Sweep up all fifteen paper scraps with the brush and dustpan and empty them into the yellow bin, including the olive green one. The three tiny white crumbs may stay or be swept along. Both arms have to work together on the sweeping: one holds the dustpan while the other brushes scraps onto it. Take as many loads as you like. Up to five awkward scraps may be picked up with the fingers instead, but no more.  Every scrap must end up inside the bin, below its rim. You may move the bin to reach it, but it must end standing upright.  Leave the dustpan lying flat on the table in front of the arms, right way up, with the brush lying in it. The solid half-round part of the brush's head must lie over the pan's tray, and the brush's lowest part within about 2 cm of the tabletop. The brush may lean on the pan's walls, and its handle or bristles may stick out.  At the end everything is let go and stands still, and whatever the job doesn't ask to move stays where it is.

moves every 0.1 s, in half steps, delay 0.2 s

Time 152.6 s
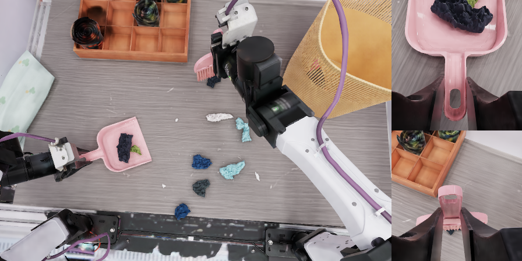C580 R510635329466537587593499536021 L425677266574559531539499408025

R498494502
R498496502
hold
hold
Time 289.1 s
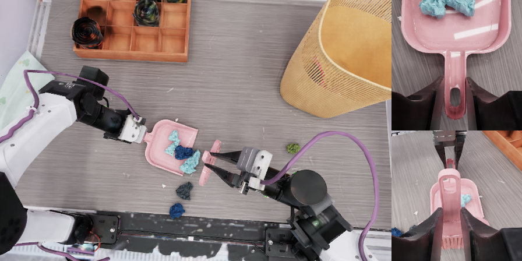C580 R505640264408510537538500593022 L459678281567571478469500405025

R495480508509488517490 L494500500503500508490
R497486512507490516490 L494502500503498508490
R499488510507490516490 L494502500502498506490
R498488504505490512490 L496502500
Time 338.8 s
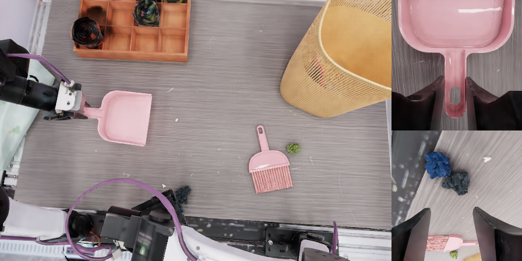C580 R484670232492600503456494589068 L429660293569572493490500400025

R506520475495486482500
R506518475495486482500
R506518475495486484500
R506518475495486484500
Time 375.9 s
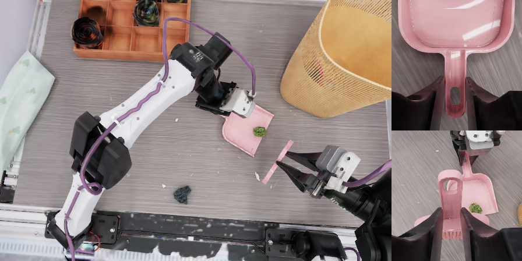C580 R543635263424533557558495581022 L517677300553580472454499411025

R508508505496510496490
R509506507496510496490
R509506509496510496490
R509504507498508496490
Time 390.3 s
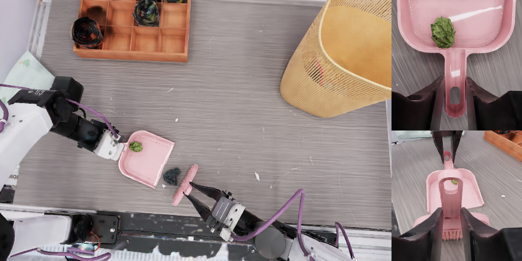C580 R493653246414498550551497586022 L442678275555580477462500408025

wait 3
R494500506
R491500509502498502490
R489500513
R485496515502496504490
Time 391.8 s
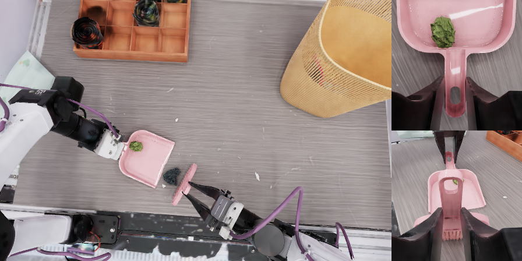C580 R492654246413498549549497587022 L442679275555580477462500407025

R496500506
R491500509502500500490
R490500507
R487500511502498500490
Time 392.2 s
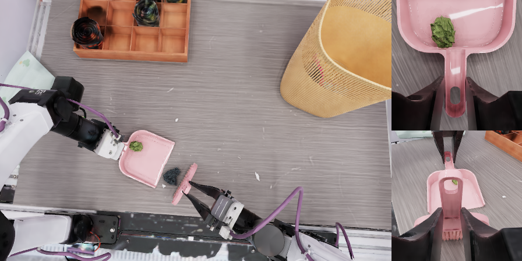C580 R492654247413498550550497587022 L442679275555580477462500407025

R500500500500500500490
R500500500
hold
hold
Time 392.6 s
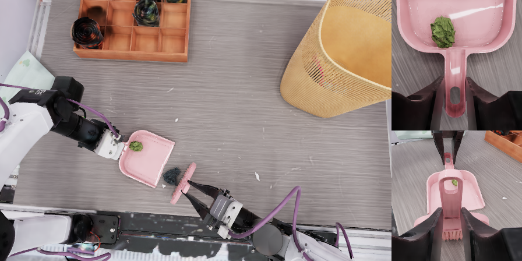C580 R491654247413498550550496587022 L442679275555580477462500407025

hold
R498496502
R494492504
R492490505
R489490511500498500490 L500502500
R483490515500496502490
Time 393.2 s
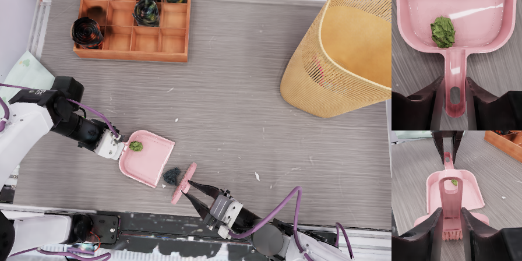C580 R492654247413498550550496587022 L442679275555580477462500407025

R483490513
R481492513500494502490
R479490510502492502490
R479490512502490502490
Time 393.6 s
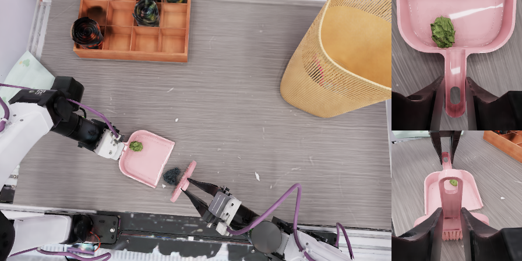C580 R491654249413499550550496586022 L442679275555580477462500407025

R477490512502490502490
R477490514502490504490
R475490512502490504490
R475490514502490504490
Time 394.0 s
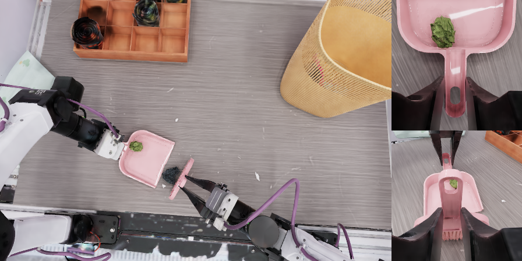C580 R489654251412499548548496587022 L442679275555580477462500407025

R477490512502488504490
R479488512502488502490
R477488512502488502490
R477488512502490502490
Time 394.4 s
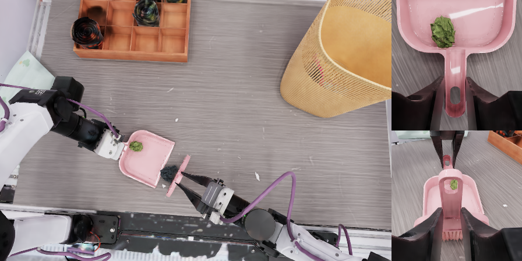C580 R487654253411499546546496589022 L442679275555580477462500407025

R475490512502490504490
R475492514500490502490
R477490514502488504490
R477488514502488504490
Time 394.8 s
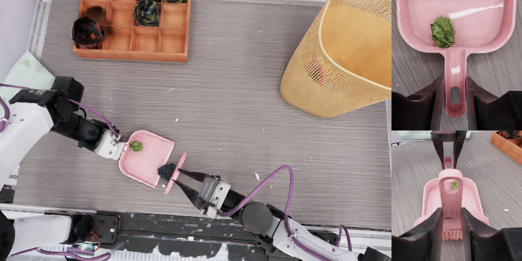C580 R485654254410499543543496590022 L442679275555580477462500407025

R477488514502488504490
R475486512502490504490
R477486512502490504490
R500500500500500500490
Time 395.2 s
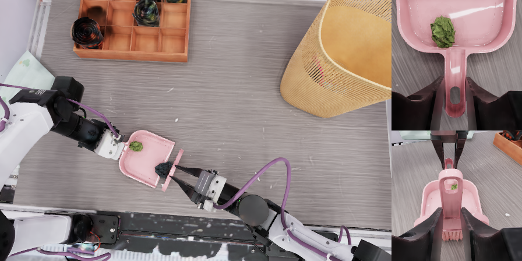C580 R483654257409499541541496591022 L442679275555580477462500407025

R500500500
hold
hold
hold
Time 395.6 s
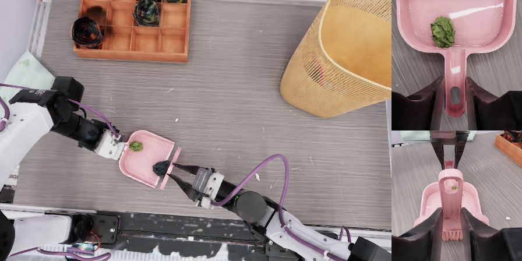C580 R483653257409499541541496591022 L442679275555580477462500407025

hold
hold
R496494500500494500490
R492488503500490500490
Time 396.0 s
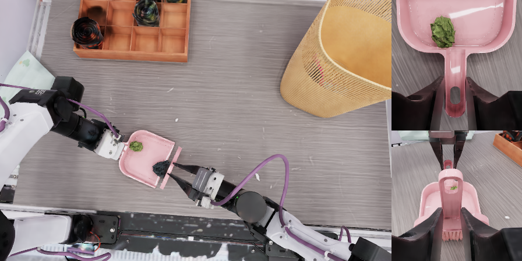C580 R483653258409500541541496591022 L442679275555580477462500407025

R484486507500490502490
R477484510502492502490
R463480517502494504490
R453482521
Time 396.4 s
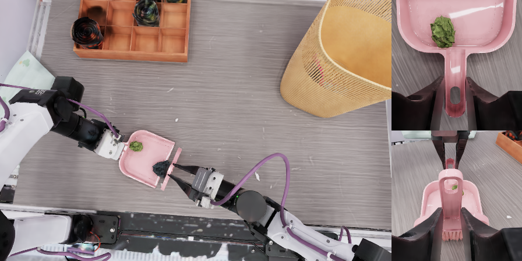C580 R482653257408501539539496592022 L442679275555580477462500407025

R452492524
R453496519
R457496515
R457494515
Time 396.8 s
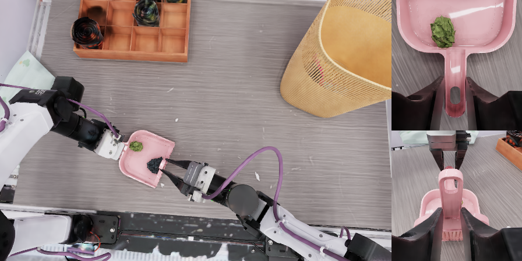C580 R477652260408500539539496592022 L442679275555580477462500407025

R463488515
R469486512
R477464510500498498490
R480444507498498496490
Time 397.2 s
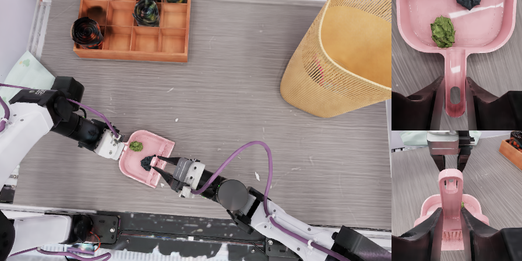C580 R473652262407500538538496593022 L442679275555580477462500407025

R488414505497500490490
R496386502497500488490
R528418496495504486490
R560466492493508484490
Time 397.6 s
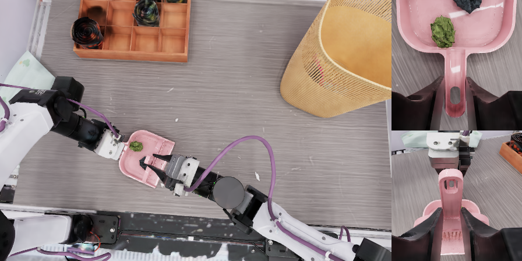C580 R471641262407502537537496593022 L442679275555580477462500407025

R577522488489510483490
R588546492489512481490
R592546493489514483490
R582532496493512488490
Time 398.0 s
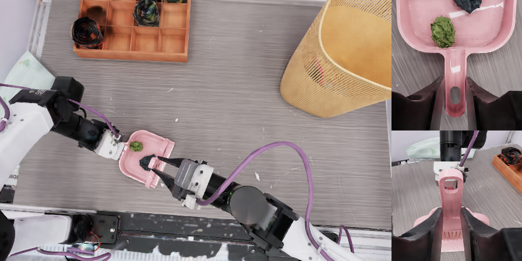C580 R480633259408505540539496592022 L442679275555580477462500407025

R584520494495512492490
R584520494495512492490
R572524495493510490490
R574524491493510490490
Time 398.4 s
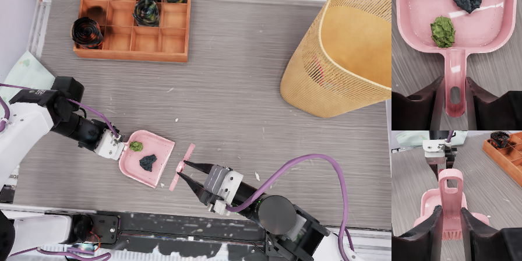C580 R493633257411507546546496589022 L442679275555580477462500407025

R575528489491510489490
R563536489491508489490
R567534487489506489490
R563534485489504489490
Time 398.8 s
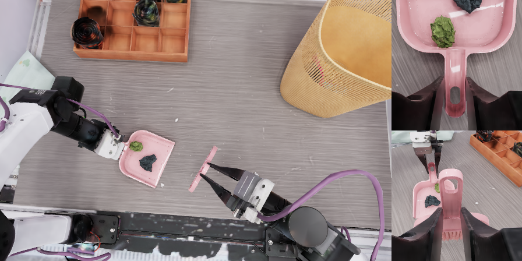C580 R506632256415507553553495585022 L442679275555580477462500407025

R561540486487504487490
R555540486489502487490
R543536485489500489490
R533536488487498489490
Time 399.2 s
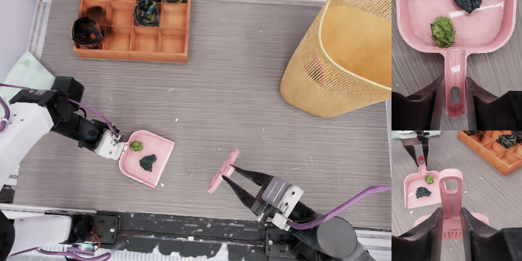C580 R516631255419507558557494582022 L442679275555580477462500407025

R527536488487498491490
R519530489489496493490
R515524489492496495490
R513522491494496494490
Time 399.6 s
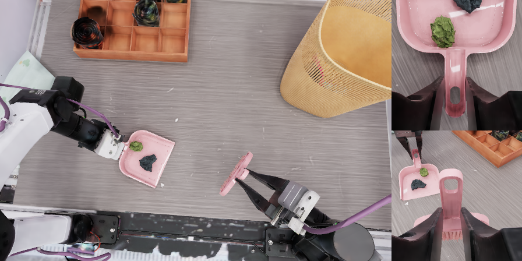C580 R522633254420511560559495580022 L442679275555580477462500407025

R513520491494496494490
R514518493494496494490
R508516493494496496490
R502514494494494496490
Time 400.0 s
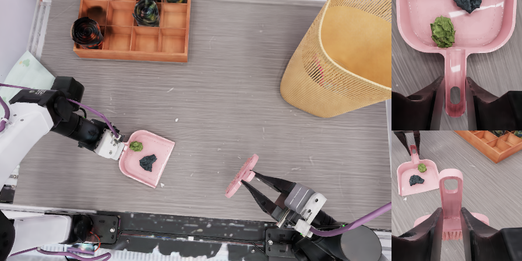C580 R525634253421512560560494580022 L442679275555580477462500407025

R496510494496494498490
R496510496496494498490
R496506498
R496506500
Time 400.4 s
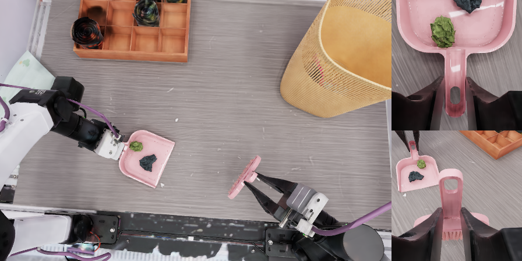C580 R526635253421513560560495580022 L442679275555580477462500407025

R496506500
R496506500
R498504502
hold
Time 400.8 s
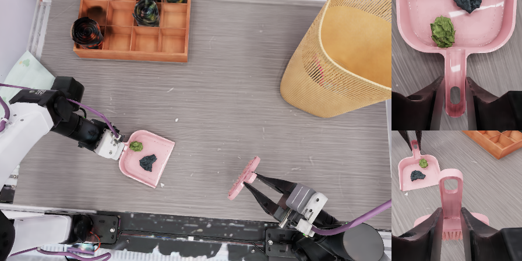C580 R525635252420514558558496581022 L442679275555580477462500407025

hold
hold
hold
hold
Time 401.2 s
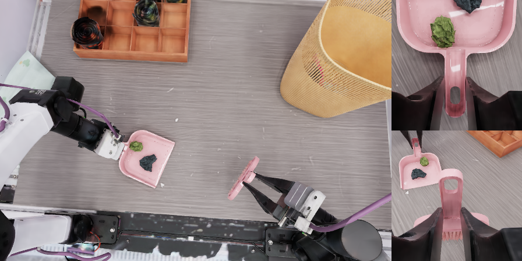C580 R525636252420515558558496582022 L442679275555580477462500407025

L508458503497494488490
L514418505492488478490
L535376508492476474490
L557340512494466470490
L552368502494470474490
L562358496494466474490
L570354493490462475490
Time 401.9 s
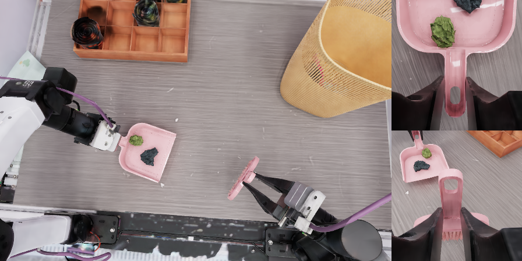C580 R525636252420515558558496582022 L445665278562576483471502404025

L588340500492456471490
L574364501496464472490
L578364500498462468490
L589368510500460466490
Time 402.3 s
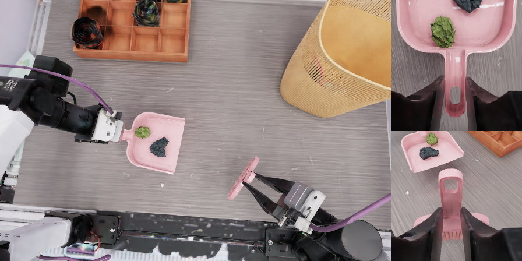C580 R525636252420515558558496582022 L454650278568572491485501401025

L610354520505456462490
L594370519511466463490
L596364525515462459490
L602362531515460457490
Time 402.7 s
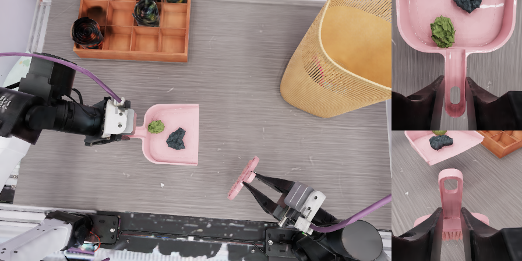C580 R525636252420515558558496582022 L466639277574567500502499400025

L584382530515468463490
L594374529517466463490
L593366537521458460490
L573382537520462467490
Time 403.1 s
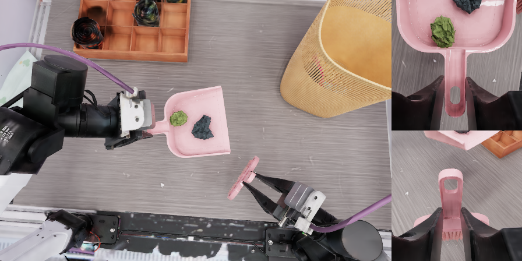C580 R525636252420515558558496582022 L478629278581558511515499401025

L585362534525460462490
L587346542527454458490
L567358541527460462490
L585340540529460456490
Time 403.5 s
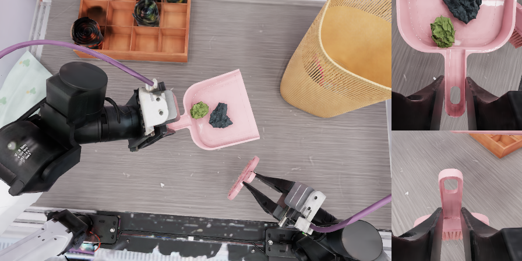C580 R525636252420515558558496582022 L490622279581552525530499404025

L551368544523466462490
L570356547525460460490
L590346546527460456490
L575354541525466458490
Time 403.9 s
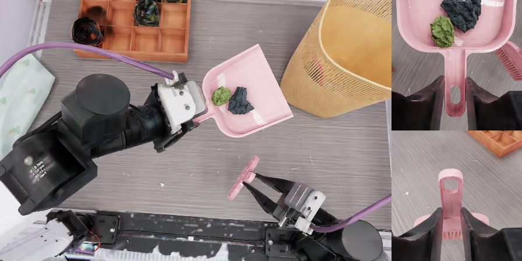C580 R525636252420515558558496582022 L501614281581544537541501409025

L584344548527464452490
L543366543523468458490
L552364548525470458490
L559368546525474456490
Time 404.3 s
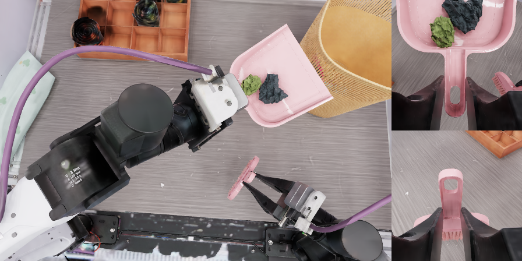C580 R525636252420515558558496582022 L515606285579537549552503414025

L572362551525476454490
L557372544523480458490
L555378546523484458490
L554380550525486458490
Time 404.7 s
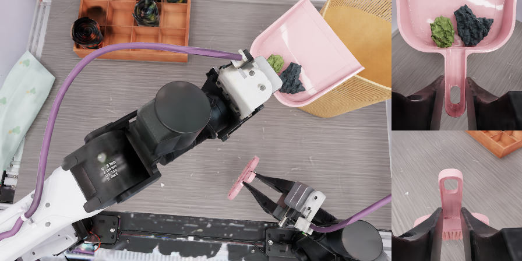C580 R525636252420515558558496582022 L526603290577530556558503419025

L566376557527488456490
L555382546525490458490
L555388544523492460490
L555388544525494460490
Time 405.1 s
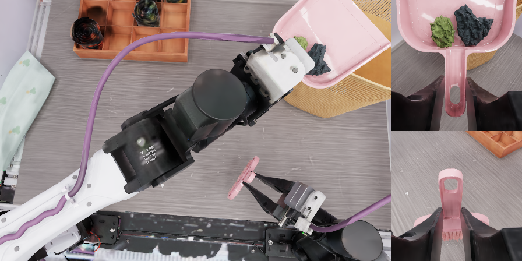C580 R525636252420515558558496582022 L535603297576523560561504421025

L564378554527494458490
L549382543525494460490
L549392543528494466490
L549394545532496470490
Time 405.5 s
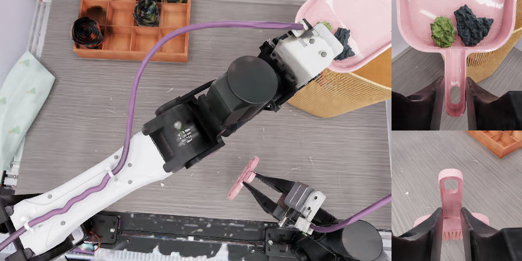C580 R525636252420515558558496582022 L546603304577517561562503421025

L549384545536496467490
L547394543540496475490
L537402533541496481490
L530398530543496481490
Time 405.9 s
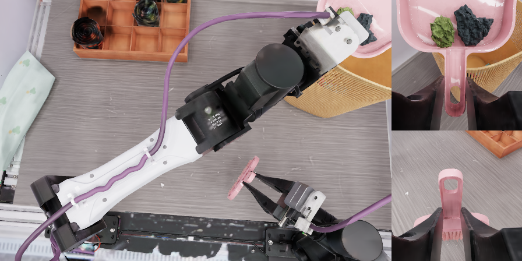C580 R525636252420515558558496582022 L555605310578512562562506422025

L518392521539496481490
L511392517541496483490
L505390514541496485490
L503390512541496487490
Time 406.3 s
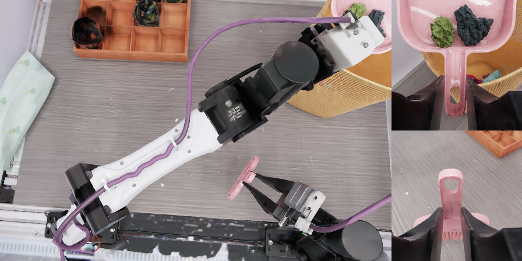C580 R525636252420515558558496582022 L561607314578509562560516422025

L499394508535494485490
L499400508535494485490
L499408508533494488490
L501412510535496489490
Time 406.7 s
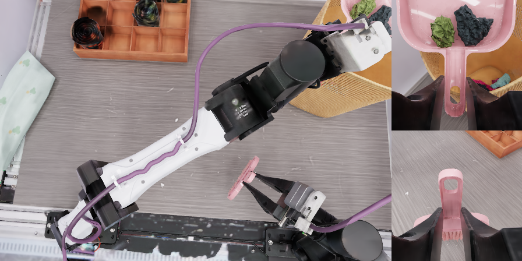C580 R525636252420515558558496582022 L563606316578506562559526424025

L503416512535496491490
L499420508566494519490
L496420504596492545490
L492422501621488569490
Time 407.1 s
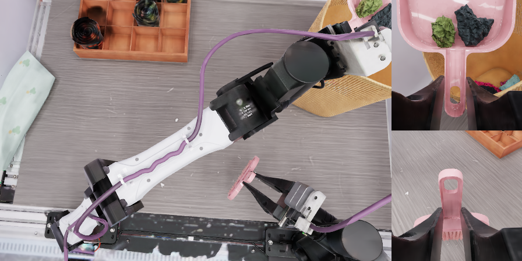C580 R525636252420515558558496582022 L565605318578503562557539427025

L490420501636488580490
L486418503645486586490
L482412507649486588490
L476406508649486588490
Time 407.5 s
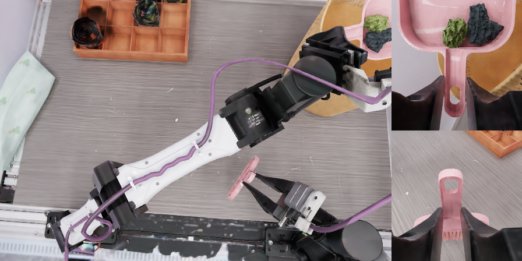C580 R525636253420515558558496582022 L567607316579504561527588460026

L474404506649484588490
L472400504612486558490
L472404502576488531490
L470414500543490509490
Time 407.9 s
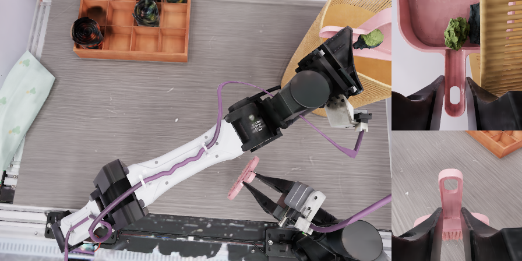C580 R525636252420515558558496582022 L568606316579501561483596521025

L470418502526492496490
L468418504519492491490
L468420504515494487490
L468422504511494485490
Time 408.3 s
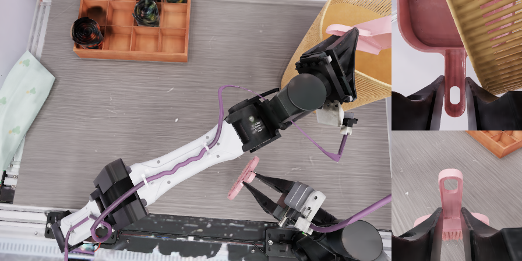C580 R525636253420515558558496582022 L569605316579501561473590534025

L472424502509496483490
L474426500507496483490
L482438497507498485490
L492460495503500490490
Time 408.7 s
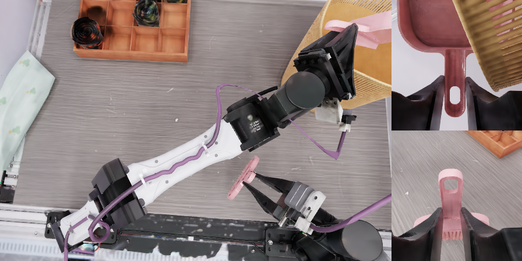C580 R525636252420515558558496582022 L566601317577498563473589536025

L502484496
L506502498
L508508499
L508510499
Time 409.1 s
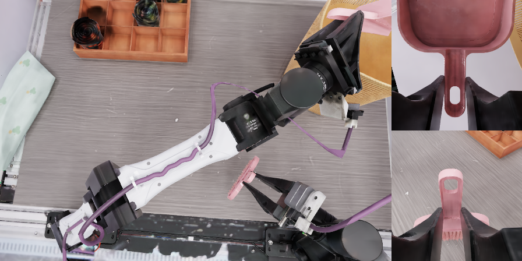C580 R525636253420515558558496582022 L564594317577492564477589538025

L508512499
L508518499
L508522501
L508522501
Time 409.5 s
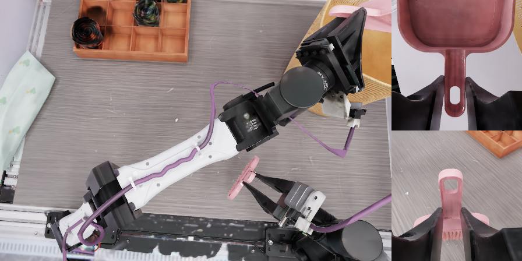C580 R525636253420515558558496582022 L564592317576490564479590539025

L506522502
L506520502
L506518504
L506516502
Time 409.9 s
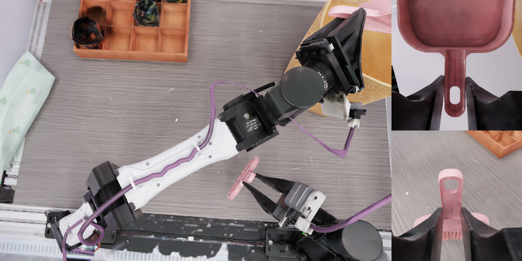C580 R525636253420515558558496582022 L564593317577491564478590538025

L506514502
L504514502
L504510504
L502508502
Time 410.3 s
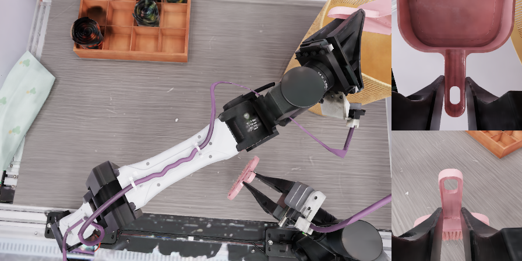C580 R525636253420515558558496582022 L564594317577492564478590538025

hold
hold
L498496500
L498496500
